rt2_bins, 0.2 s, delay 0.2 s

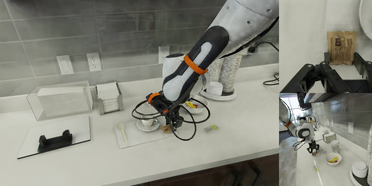R 571 47 28, -1 -2 -100, 96 -28 0, 48. Camera 219 508 527, 69 -54 -48, -64 -77 -5

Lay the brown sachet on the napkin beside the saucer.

0 128 128 128 128 128 128 231
